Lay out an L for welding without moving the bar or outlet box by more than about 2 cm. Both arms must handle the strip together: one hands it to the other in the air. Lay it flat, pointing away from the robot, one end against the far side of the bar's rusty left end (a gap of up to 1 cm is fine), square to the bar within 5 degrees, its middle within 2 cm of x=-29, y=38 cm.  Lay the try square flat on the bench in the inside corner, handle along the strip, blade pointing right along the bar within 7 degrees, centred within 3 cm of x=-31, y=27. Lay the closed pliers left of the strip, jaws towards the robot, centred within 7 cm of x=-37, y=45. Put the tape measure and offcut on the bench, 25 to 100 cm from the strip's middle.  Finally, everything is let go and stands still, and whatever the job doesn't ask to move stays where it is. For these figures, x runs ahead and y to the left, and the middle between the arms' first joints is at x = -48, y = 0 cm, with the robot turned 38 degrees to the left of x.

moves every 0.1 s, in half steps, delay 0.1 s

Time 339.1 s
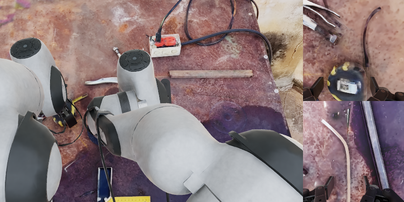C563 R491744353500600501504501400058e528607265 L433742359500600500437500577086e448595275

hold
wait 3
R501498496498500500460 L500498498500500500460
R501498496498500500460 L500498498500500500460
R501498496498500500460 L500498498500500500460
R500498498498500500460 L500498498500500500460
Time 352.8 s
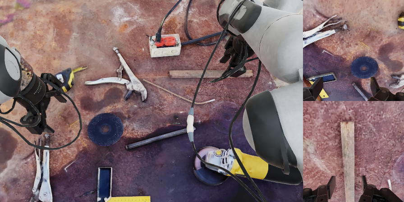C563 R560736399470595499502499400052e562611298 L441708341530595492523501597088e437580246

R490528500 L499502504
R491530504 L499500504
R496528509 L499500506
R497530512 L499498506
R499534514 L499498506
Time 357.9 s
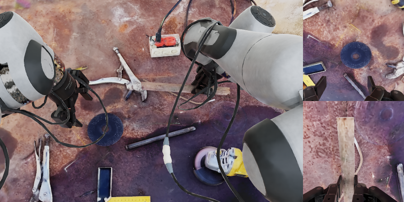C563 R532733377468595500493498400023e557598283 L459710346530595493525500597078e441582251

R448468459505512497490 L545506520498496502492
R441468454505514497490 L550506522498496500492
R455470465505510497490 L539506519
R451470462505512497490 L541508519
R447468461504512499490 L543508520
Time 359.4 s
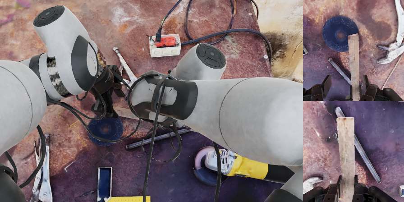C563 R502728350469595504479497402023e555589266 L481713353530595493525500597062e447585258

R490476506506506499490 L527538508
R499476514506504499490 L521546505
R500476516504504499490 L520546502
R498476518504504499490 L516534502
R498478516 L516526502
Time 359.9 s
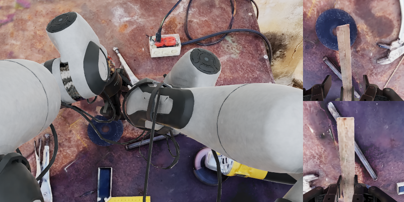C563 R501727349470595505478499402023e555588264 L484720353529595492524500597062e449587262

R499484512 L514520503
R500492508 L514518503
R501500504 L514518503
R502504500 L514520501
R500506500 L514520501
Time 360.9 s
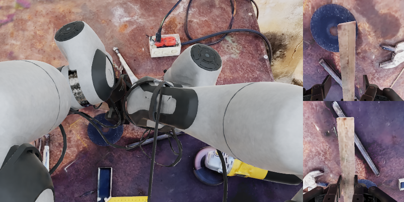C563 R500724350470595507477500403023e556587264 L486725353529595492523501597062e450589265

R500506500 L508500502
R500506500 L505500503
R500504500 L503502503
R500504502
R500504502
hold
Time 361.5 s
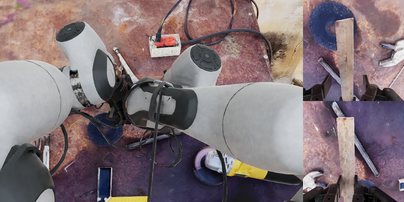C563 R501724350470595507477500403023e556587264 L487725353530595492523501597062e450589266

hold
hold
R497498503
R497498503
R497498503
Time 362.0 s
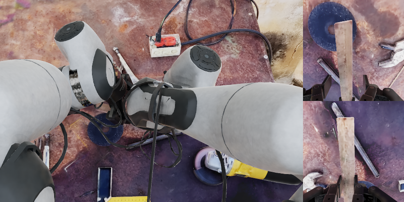C563 R501725350470595507477500403023e556587264 L487726354530595493523501597062e450589266

R497498503
hold
hold
hold
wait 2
L500498498500500500460
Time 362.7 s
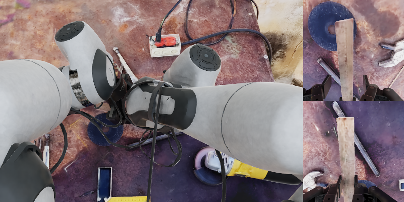C563 R500725350470595507477500403023e556588264 L487726354530595492523501597062e450589266

L500498498500500500460
L500498498500500500460
L500498498500500500460
L500498498500500500468
L500498498500500500476
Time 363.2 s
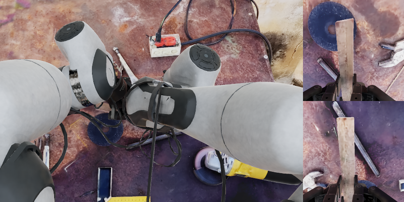C563 R500725350470595507477500403023e556588264 L487726354530595492523501597024e450589266

L500498498500500500476
L500498498500500500476
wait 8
R500500500500500502533
R500500500500500502533
R500500500500500502533
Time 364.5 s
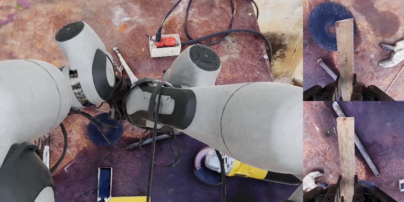C563 R500725350470595507477500403027e556588264 L487726354530595492523501597024e450589266

R500500498500500500525
R501502496500500500513
R503504497
R503504497
R503504497
R503502497
R503504497
R503502497
R501502496
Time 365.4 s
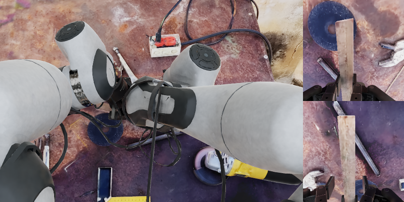C563 R500725351470595507477500403056e556588264 L487726354530595492523501597024e450589266

R509472496
R517442496
R526414494
R523418489
R532410478 L493502496500508500490
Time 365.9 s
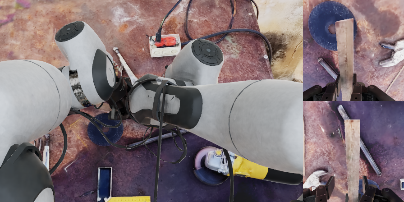C563 R502720352471595507477501403056e559586263 L487725353530595492523500597024e450589266

R543410475 L487504493500514502490
R553408473 L480506489500522502490
R543426475 L479504491500518502490
R547430476 L466508486500530502490
R554436479 L455510482499542504490
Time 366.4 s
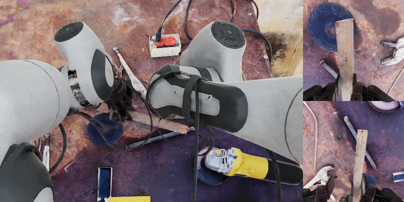C563 R510706351470595507477500403056e571581256 L486726352531595491531500595024e449589266

R545452483 L444514475499552504490
R532464485 L438514474499556504490
R516478485 L438516476499558504490
R507486487 L438516476499558506490
R507490489 L440518476501558506490
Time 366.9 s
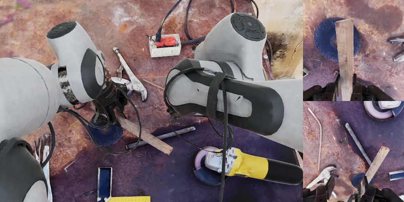C563 R515701351469595507477500403056e578579253 L479727347527595483557499582024e448589266

R506488491 L440518476501560506490
R504488491 L440520474499560506490
R502488492 L438520474499560506490
R500492492 L438520474499558504490
R499496496 L436520475499558504490
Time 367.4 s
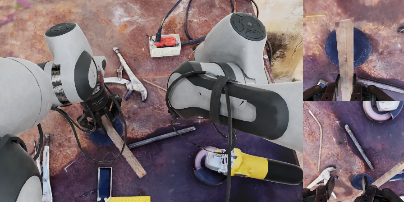C563 R515700349470595507477500403056e579579252 L469729342518595475584498554024e446589266

L436520475499560504490
L436518473499560506490
R500504502 L438518474499560506490
R499502504 L439518472499560506490
R499502504 L451528471499548504490
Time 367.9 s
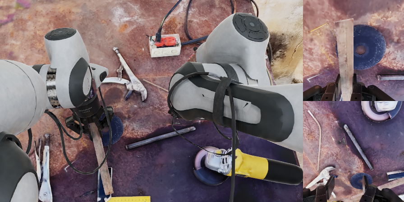C563 R516699349470595507477500403056e580579251 L460733336508595471598499521024e445589267

R499502504 L462534471499536504490
R499502504 L471538475501526504490
R499502504 L476532486503518505490
R499502504 L485530495503512505490
R499502504 L490528498503510505490
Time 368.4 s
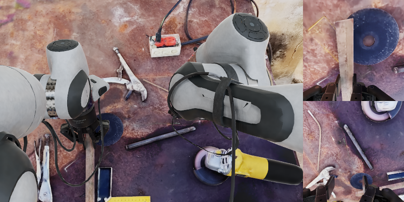C563 R516699349470595507477500403056e580579251 L457737331504595469600498508024e445589267

R499502504 L491526502503508505490
R499502504 L493526503503508505490
R499502504 L495526503503508505490
R499502504 L497526503501508504490
R499502504 L498526502501508504490
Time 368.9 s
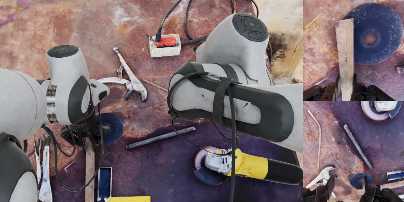C563 R515699349470595507477500403056e580579251 L457739329504595470600498508024e445589267

R499502504 L500524500501508504490
R501502504 L500520500501508504490
R501502504 L499518504501508504490
R501502504 L497516505503506505490
R499502504 L496516509503506505490
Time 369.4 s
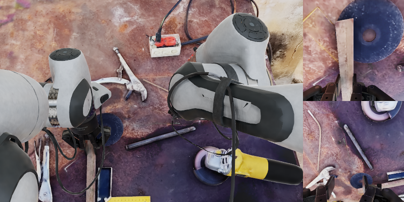C563 R516699349470595507477500403056e580579251 L458740328504595469600498507024e445589267

R500502502 L494516509503506505490
L496514509501506504490
L496514509501506504490
L496514507501506504490
L498512508
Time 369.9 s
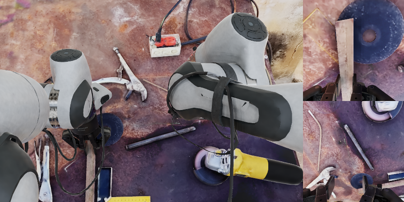C563 R516700349470595507477500403056e580579251 L458741328503595470600499505024e445589267

L499508506
L499504506
L501498506
L501496506
L501496504
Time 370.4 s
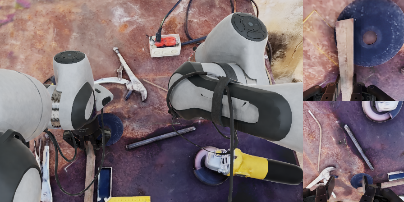C563 R516700349470595507477500403056e580579251 L457742329501596471600500504024e446590268

hold
hold
hold
hold
hold
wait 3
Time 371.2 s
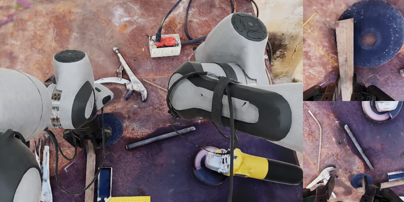C563 R516700349470595507477500403056e580579251 L457742329501596470600500504024e446590268

hold
hold
L500500500500500500520
L500500500500500500520
L500500500500500500520
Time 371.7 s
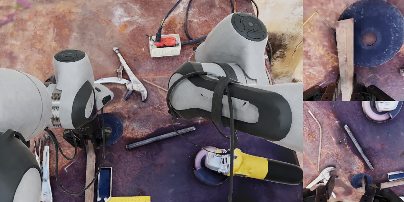C563 R516700349470595507477500403056e580579251 L457742329501595470600500504026e446590268

L500500500500500500514
hold
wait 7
L498472508
L498442516
L498404528
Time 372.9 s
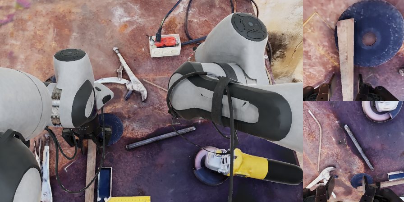C563 R516700349470595507477500403056e580579251 L458740329501595469600500504043e445589267

L497374538
L495368540
L492374535
L491416523
L489454512
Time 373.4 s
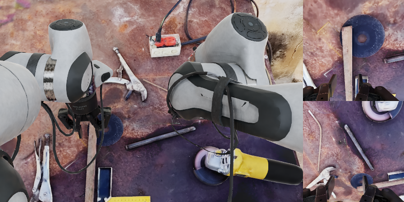C563 R516700349470595507477500403056e580579251 L458720336501595470600501504043e444586261

L489482504
L490496500
L492496500
L491496502
L496496501
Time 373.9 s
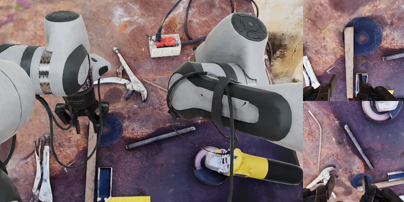C563 R516700349470595507477500403056e580579251 L457718336501595470600501504043e444585259

L498496502
hold
hold
hold
hold
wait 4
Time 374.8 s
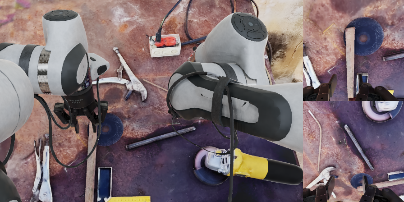C563 R516700349470595507477500403056e580579251 L457718337501595470600500504043e444585259

hold
hold
hold
hold
hold
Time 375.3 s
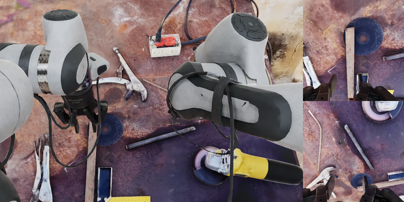C563 R516700349470595507477500403056e580579251 L457718337501595470600500504043e444585258

hold
hold
hold
hold
hold
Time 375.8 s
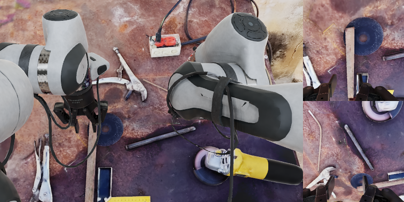C563 R516700349470595507477500403056e580579251 L457718337501595470600500504043e444585258

done
